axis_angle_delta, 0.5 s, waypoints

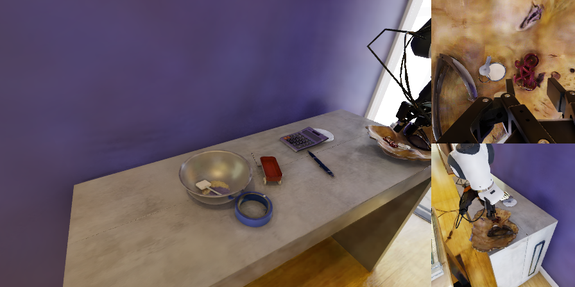R 374 -120 78, 21 16 -97, 52 82 25, 42. Camera 143 754 443, 74 -42 -53, -51 -86 -3

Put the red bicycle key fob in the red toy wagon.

position: 1.1 0.9 -4.8; rotation: 0.86 0.45 0.24 3.4
